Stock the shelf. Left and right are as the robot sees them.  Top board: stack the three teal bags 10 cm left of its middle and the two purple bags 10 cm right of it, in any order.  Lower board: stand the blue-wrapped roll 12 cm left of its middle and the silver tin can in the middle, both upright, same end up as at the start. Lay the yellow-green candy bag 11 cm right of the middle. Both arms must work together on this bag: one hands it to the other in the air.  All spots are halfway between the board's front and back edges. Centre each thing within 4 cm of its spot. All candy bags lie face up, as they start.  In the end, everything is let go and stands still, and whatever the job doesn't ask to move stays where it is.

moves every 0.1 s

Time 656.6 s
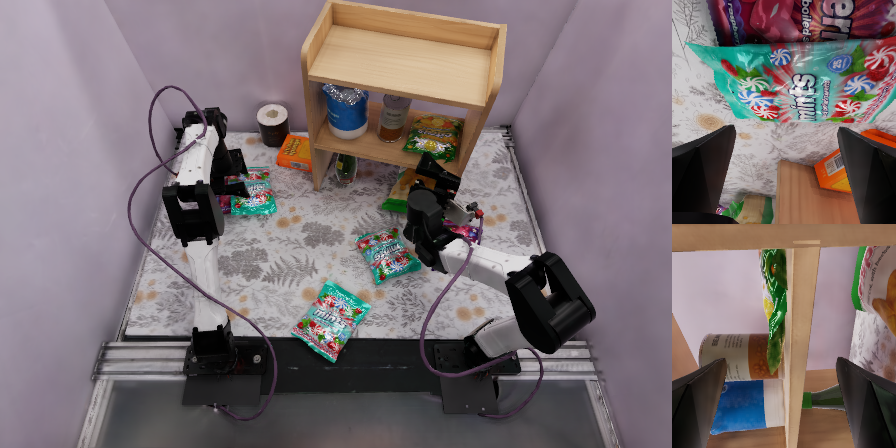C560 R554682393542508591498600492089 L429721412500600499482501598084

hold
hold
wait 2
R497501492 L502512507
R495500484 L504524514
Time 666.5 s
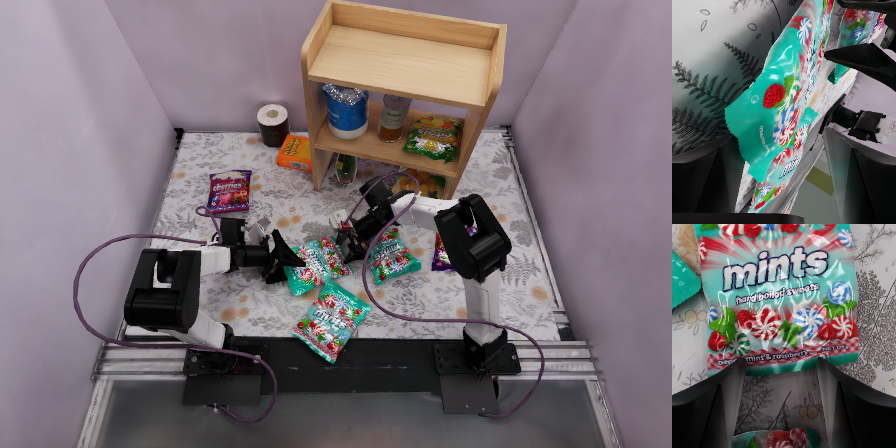C560 R498733361421555473466497594057 L472730349580555524551416519059

R505498495497501495500 L497484511504496494487
R505489495497501495500 L497480509506497489479
R505480496498501496500 L499476507508498485487
R506469497498501496500 L501477505508499485482
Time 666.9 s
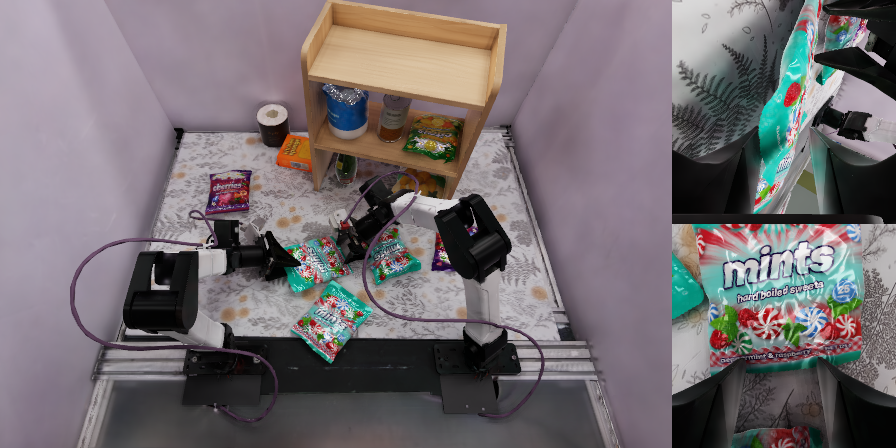C560 R499733361422557472466500594057 L470728350583548528544412519036

R505460498499501497500 L503477505508500486490
R505448501 L502479506507501489466
R504439505504501501500 L501481506506500491472
R503447505505500502500 L501485505505500494483
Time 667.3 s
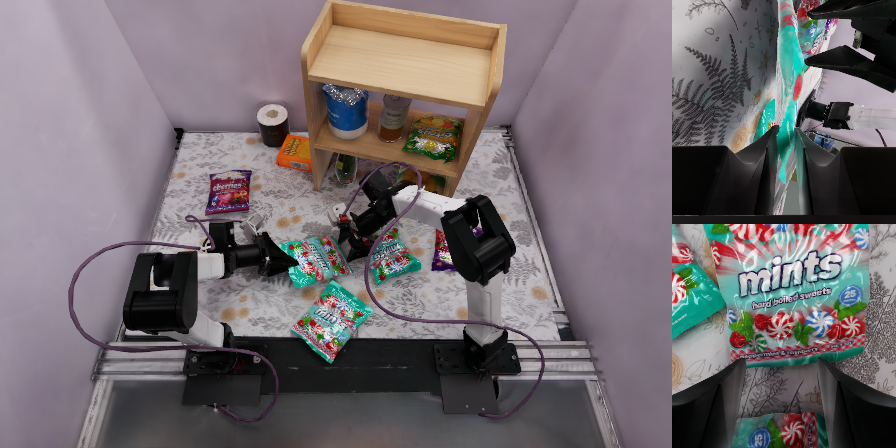C560 R500725360424558470467505594057 L471723350588536529534407512012

R506451505504500502500 L498487503501498497489
R508454504503500501500 L497484502500498497490
R507459504504500501500 L496480502500498498491
R506462506505500502500 L497480501498498498491
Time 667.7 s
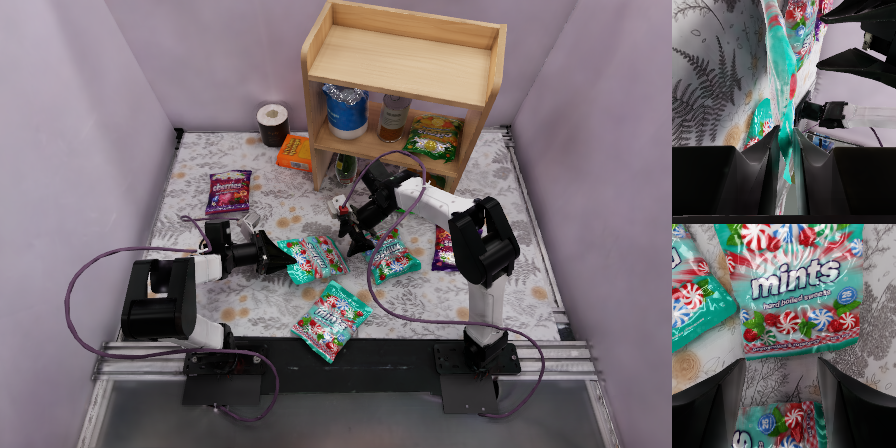C560 R501719359425558469467507594057 L470720350589534531532406511009

R506468505506500503500 L498481501498499498492
R505471506506500503500 L499480503
R504471507506500503500 L499480505
R503470507507500504500 L500478506502501497492
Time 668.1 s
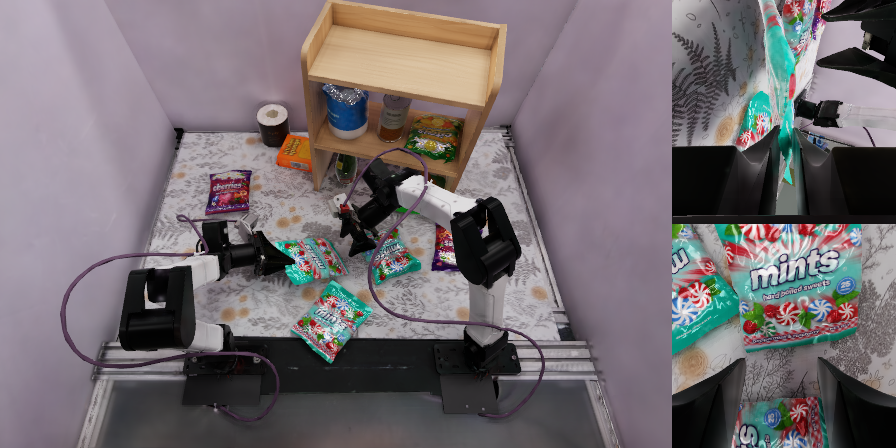C560 R501718359426559468467509594057 L469718349588535531532406515009

R503469508507500504500 L500477506503501497492
R503471507507500504500 L500477506503501497492
R503471508507500504500 L500479506503501497492
R502472508508500504500 L501481506503501497492
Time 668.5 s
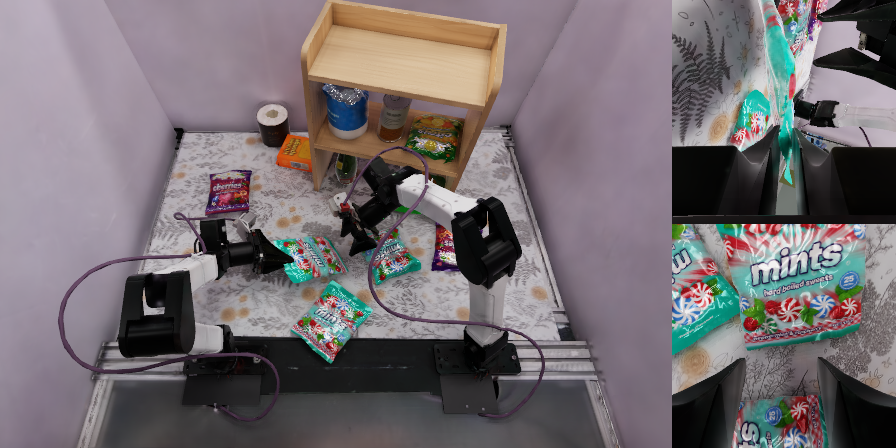C560 R502717359426559468467509594057 L469716349588535532532406515009

R502472508508500504500 L501484506503501497492
R502473508508500504500 L501484506503502497492
R502472508508500504500 L501484506503502497492
R501475507507500504500 L501484506503502497492
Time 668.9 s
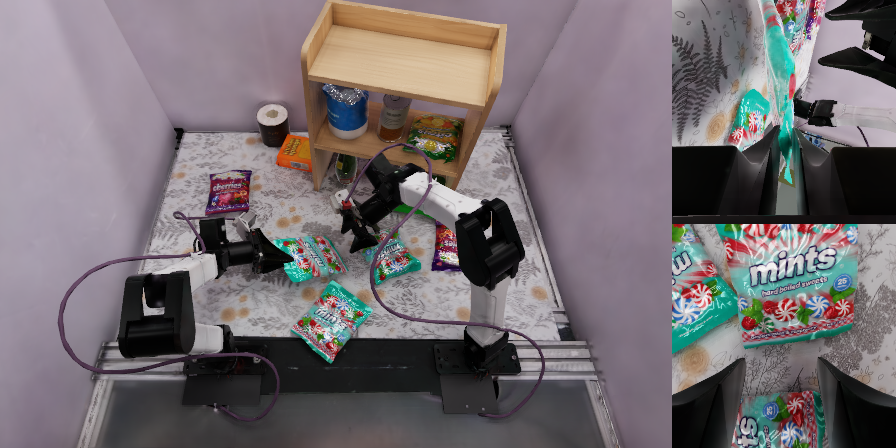C560 R502712360424558471467505594057 L469715350589534531531406515009

R501483504505500503500 L501487505504501498492
R501496501 L501492502
R500505499 L501496500
R500507499
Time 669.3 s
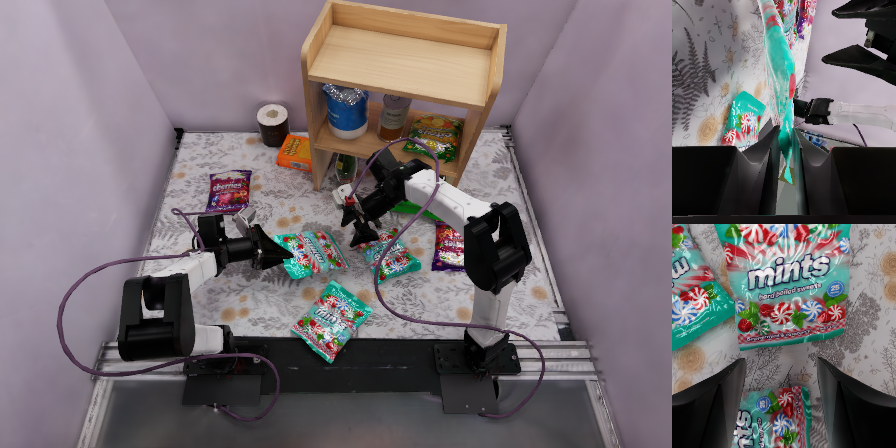C560 R502708361423558473467499594057 L469712350589532531530405512009

R500507499
R500506499
R500506499
R500506499
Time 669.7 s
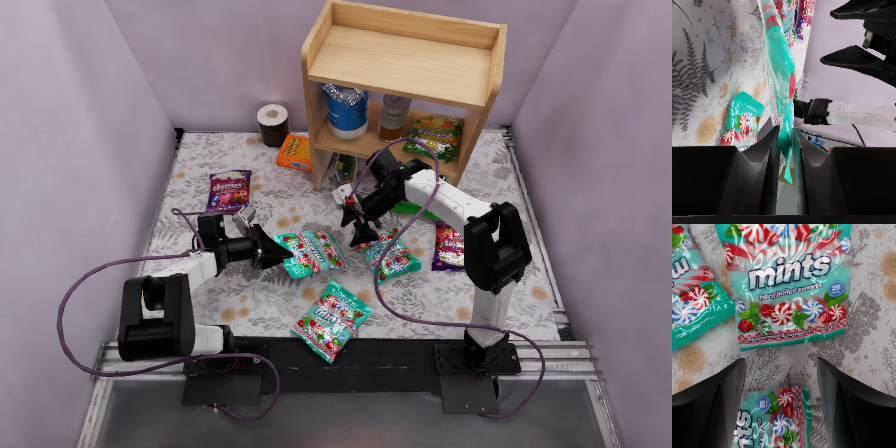C560 R502708361423558473467499594057 L469712350589532531529405512009

R500506499
R500506499
R500505499
R500504499
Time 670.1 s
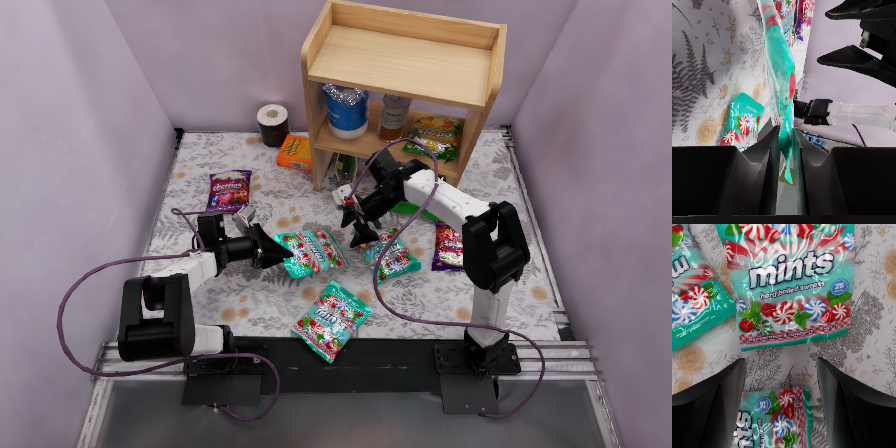C560 R502709361423558472467501594057 L469712351589531532529405511009

R500502499
hold
hold
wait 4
R501501495501498499500 L498497504501497500492
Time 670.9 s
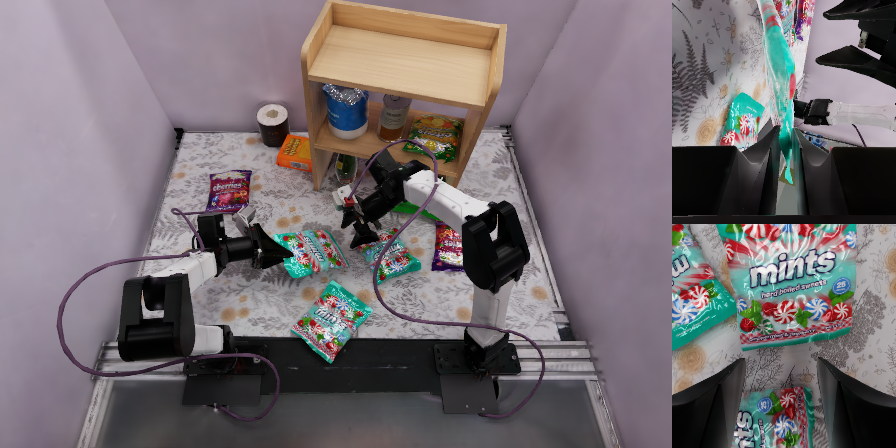C560 R502710361423558472467501594057 L469712351589531532529405511009

R502502489501496498500 L496491508503494501492
R503504482502493497500 L493479516506489501492
R505504478504490496500 L491470524509484501492
R504503475504489496500 L492463528510481500492
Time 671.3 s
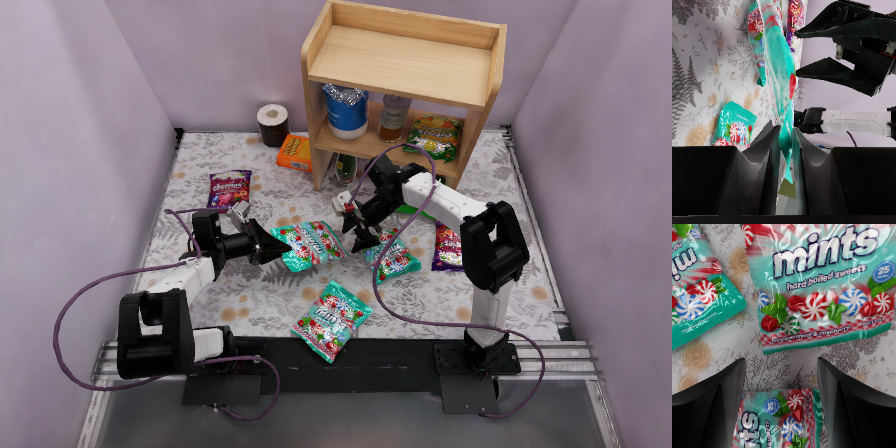C560 R503712358426560469463502593057 L468705353587528540528404507009

R504501476505489496500 L495460528509480498492
R504499479505490497500 L498460527508481497492
R504498480505491497500 L501458525508482495492
R504498477504490496500 L505451523510483494492
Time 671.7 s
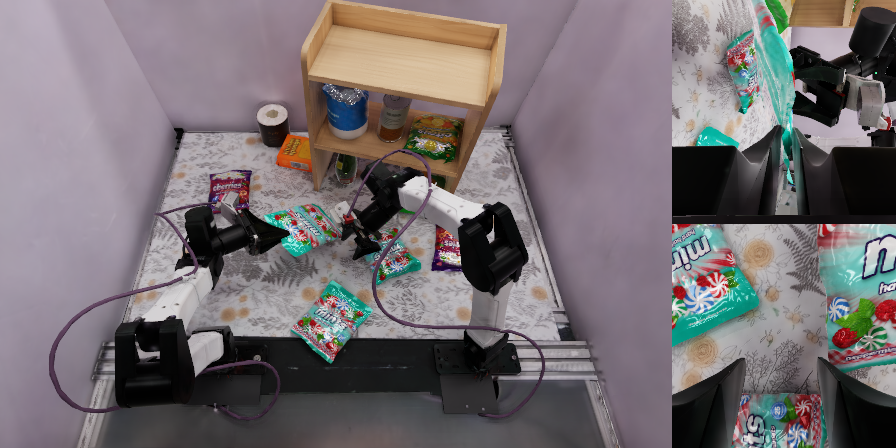C560 R503715353430562465455501589057 L468695358581523555525403505009

R503499476504490496500 L507446522512484493492
R503497480505490497500 L506444521512483493492
R504497482505491497500 L505443522512483492492
R503496482505490497500 L505439522513483491492
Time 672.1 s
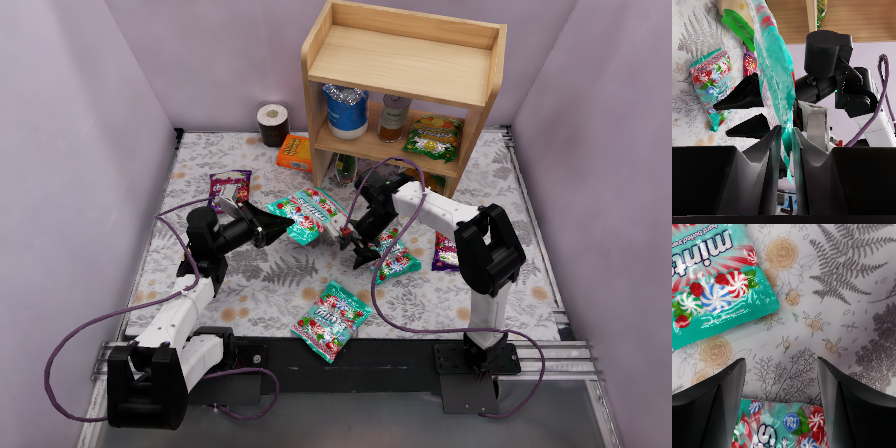C560 R503717348436565460448501586057 L472684360576514563518402500009

R503496482505490498500 L505434522515482490492
R503497481505490498500 L505430520516482490492
R504498482505490497500 L504429518516482489492
R504498482505490497500 L503427517517482488492
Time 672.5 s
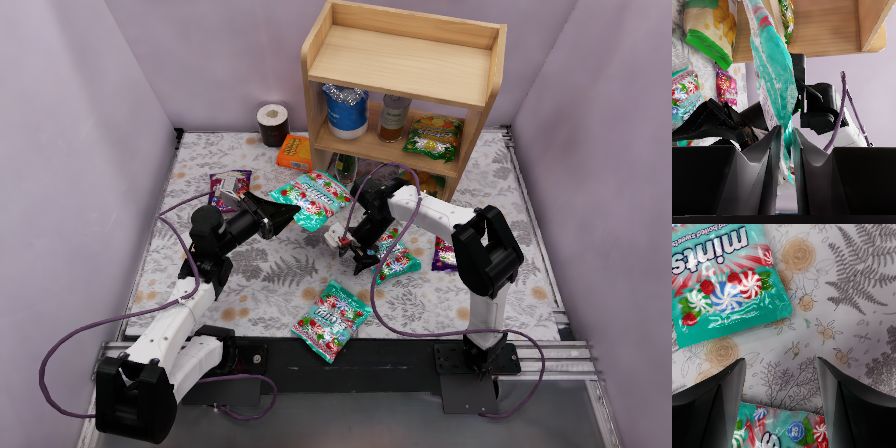C560 R503719345440568458442500582057 L476673361572506569513401496009

R503498481505490497500 L502424516518482487492
R503498480503491497500 L498425515519484488492
R504499481501493497500 L494428512519487488492
R505501480500493496500 L496417508522488486492
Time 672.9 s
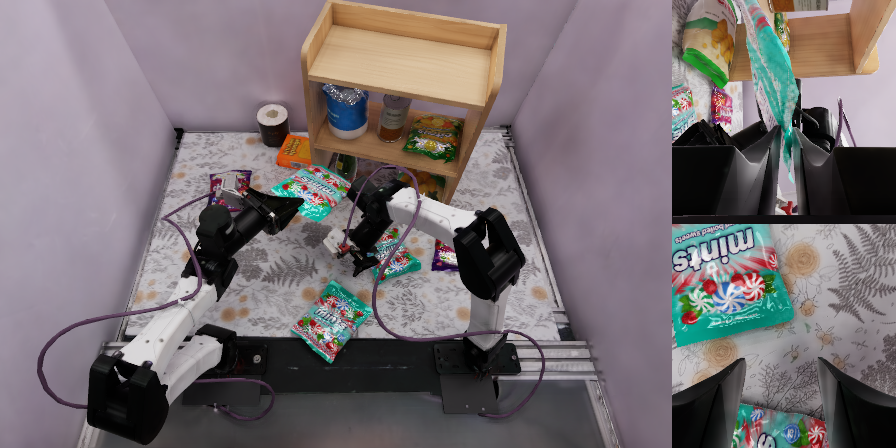C560 R502719343442569457438497578057 L478668364565503576511401495009

R505502483499494496500 L498422505522491487492
R504500485501493496500 L501424504520489487492
R504502485502493496500 L500429507517487487492
R504503484503491496500 L501427508516485486492
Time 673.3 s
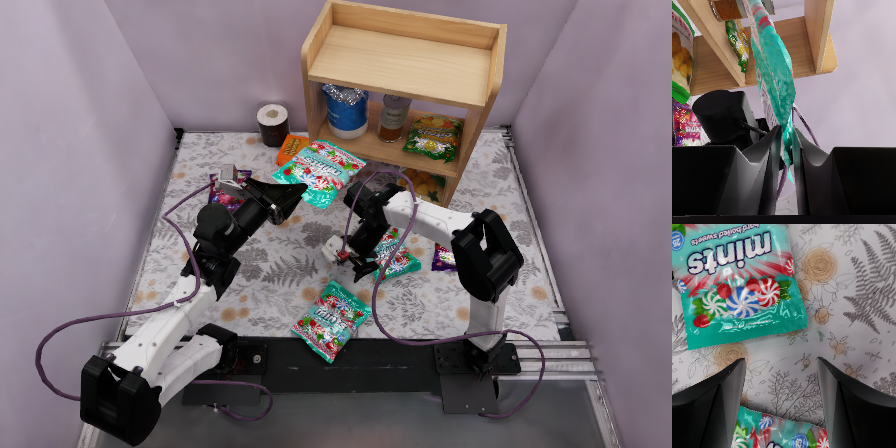C560 R502720339446571454434498575057 L482654363563488577503402483009

R504505482503490496500 L501421509517484484492
R504505483503490496500 L499422512517482483492
R505505483502491495500 L498425513515481483492
R505505484502491495500 L496428514514481483492
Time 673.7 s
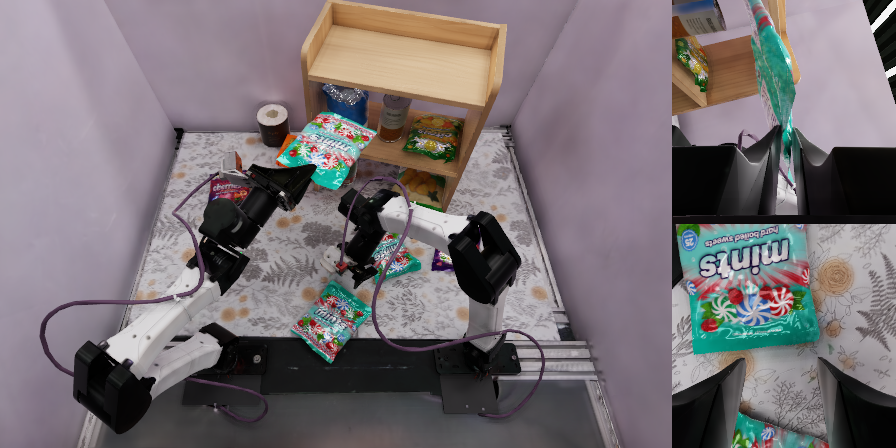C560 R501722335451573452428498570057 L487639363556475579495404474009

R506505485502492495500 L493432513513482484492
R506505486501492496500 L490438512513483485492
R507505488501493496500 L489446511512484487492
R506503489501494496500 L490453508510486489492
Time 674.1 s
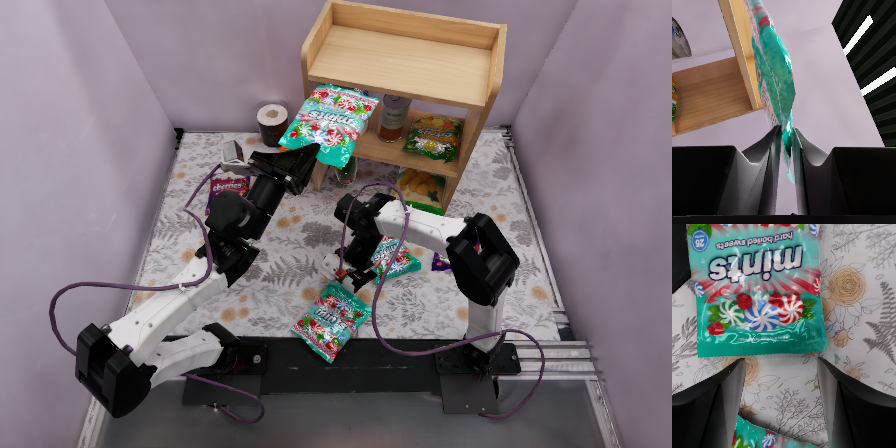C560 R501723333455574451425498566057 L489628366546466582489406467009

R506504489500494496500 L490457506509488490492
R506504489500495496500 L490460504509489491492
R506504490500495496500 L490462504508490491492
R507504490500495496500 L491465504508491492492
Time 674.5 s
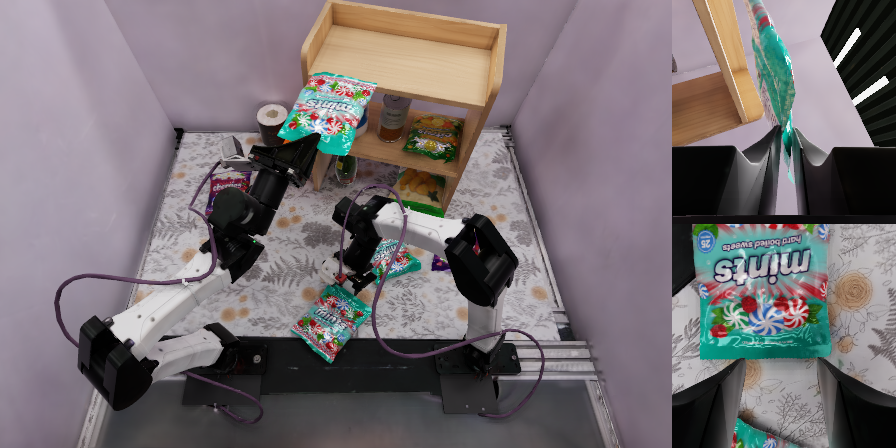C560 R501724331457575450423498564057 L489623367541462583488408463009

R506503491500495496500 L492466503507492492492
R506503490500495496500 L492466503507492492492
R506503491500496496500 L492468502507492492492
R506502492500496496500 L491471501507493493492
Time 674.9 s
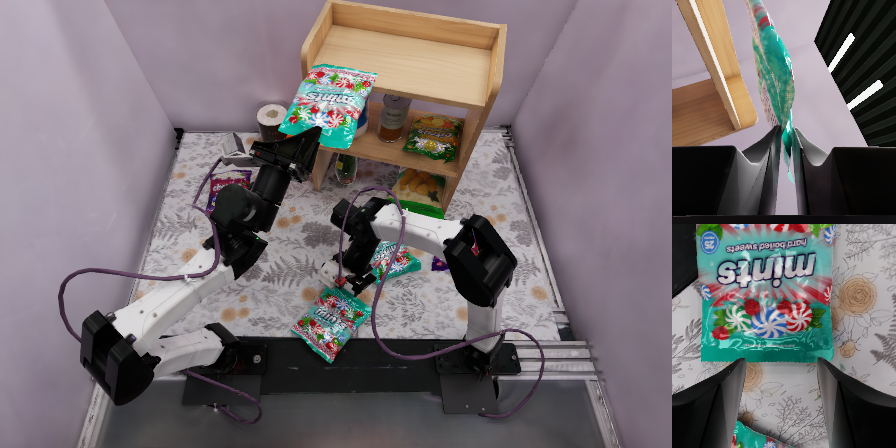C560 R501724330459576450421498562057 L490621368538459583486409461009

R507502493500497496500 L491475501506493494492
R507501494500497497500 L491476501505494494492
R506501494499497497500 L491477501505494494492
R506501494499497497500 L491477500505494494492
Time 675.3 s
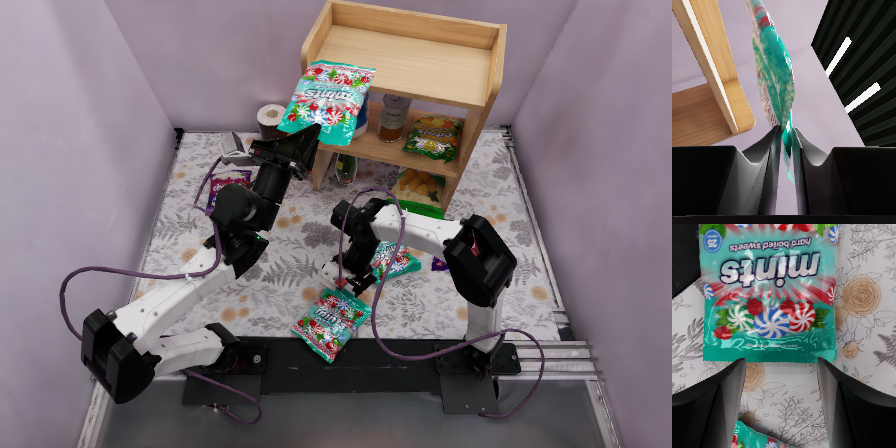C560 R501725330460576449421499561057 L489619368536457583486410460009

R505500495499498497500 L492480500505495495492
R503500497 L494486499503497496492
R502499499 L496494500
hold
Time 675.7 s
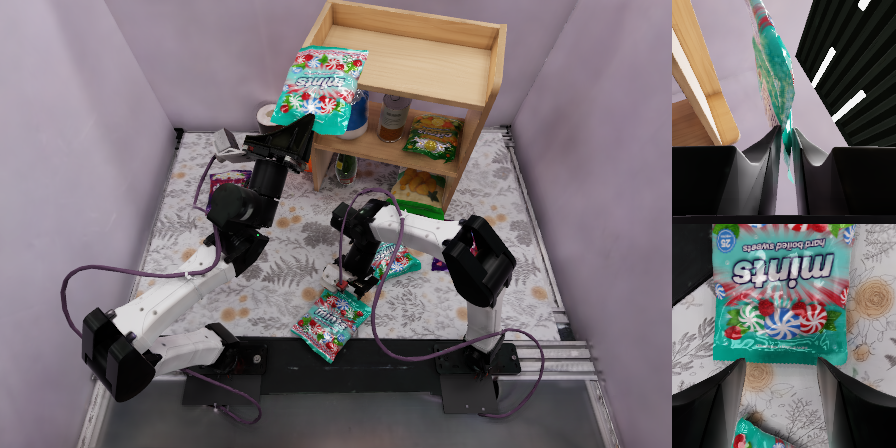C560 R503725328463577448420502560057 L487613368530452582483412455009

R499499501 L502504502
R498499502 L503504501
R498499502 L503504501
R498499502 L502503501
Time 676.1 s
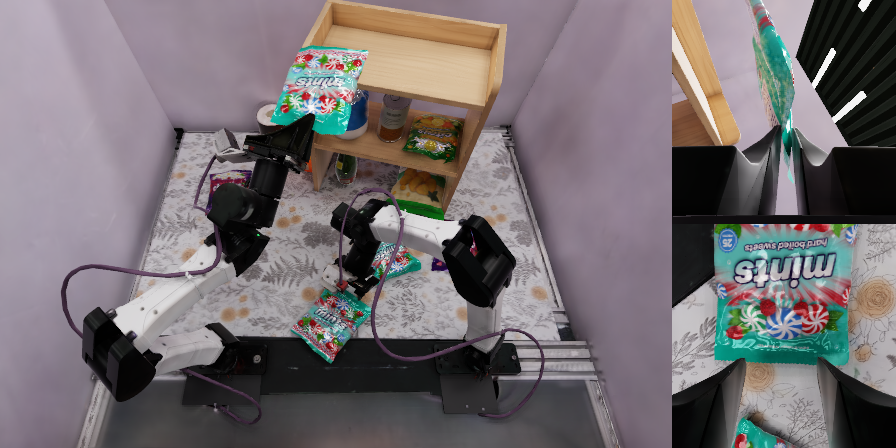C560 R503725328463577448420502560057 L487613368530452583483412455009

R498498502 L502503500
R498498502 L502503500
R498498502 L502503500
R498499501 L502503500
L501503500
L501502500
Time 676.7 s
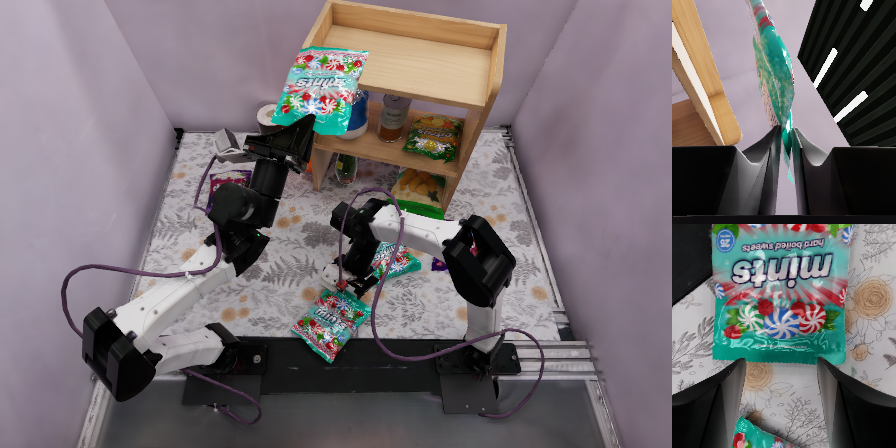C560 R503725328463577448420501560057 L487614368530453583483412456009

hold
hold
hold
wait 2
L503500507503500499492
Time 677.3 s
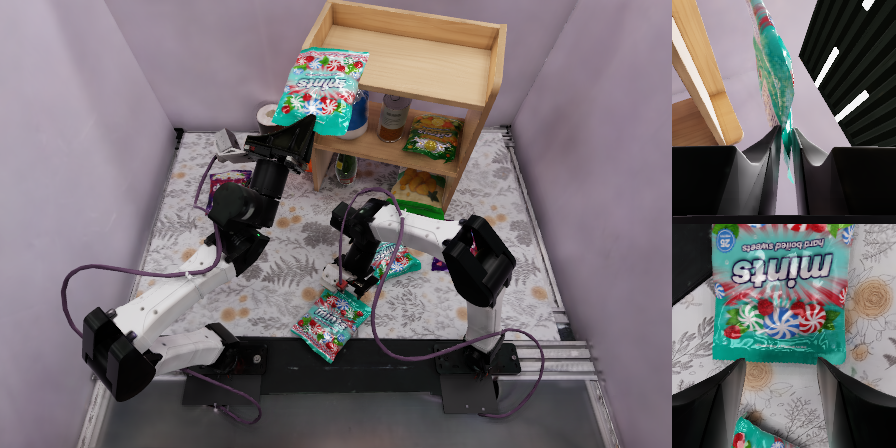C560 R503725328463577448420501560057 L487614369531453583484411456009

L505500515506500498492
L510499528506500498492
L512497537504500499492
L509489535504499498492
